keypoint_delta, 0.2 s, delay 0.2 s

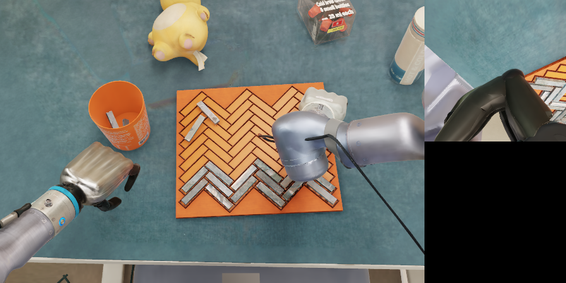R 122 839 428, -54 84 -2, 29 22 93, 11, tips -28 99 101, -50 116 127, -52 80 88, -62 79 67, -76 79 55. L -208 776 279, 28 94 -19, 56 0 83, 18, tips 16 97 108, 39 119 132, 41 76 89, 54 80 72, 68 78 57. Camera 862, -6 90 44, 100 6 0

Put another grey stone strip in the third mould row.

R457476495520507477499499459 L500500500502500504497500496t500500500i500500500
